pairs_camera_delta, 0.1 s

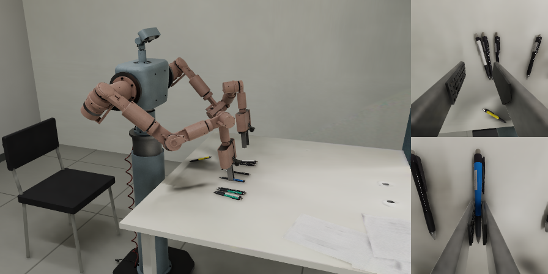R 128 203 1884, 16 92 36, -34 39 -85, 8. L 221 40 2084, 11 97 23, -35 25 -90, 42. Camera 852, 0 -94 -34

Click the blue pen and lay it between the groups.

R: position x=+1 y=-1 z=-1 rotation rx=+0.0 ry=+0.0 rz=+0.1 grip=-8 | L: position x=+2 y=+0 z=+3 rotation rx=-0.3 ry=+0.2 rz=+0.3 grip=-1
